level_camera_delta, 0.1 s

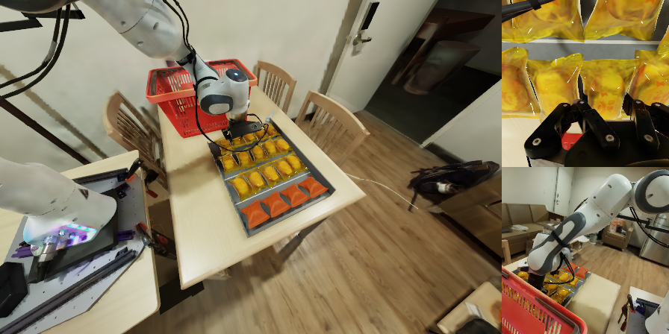R -80 541 595, -10 98 19, -90 0 -44, 52. Camera 575, 0 80 61, 100 1 0

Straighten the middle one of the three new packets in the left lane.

R505497488499500500499
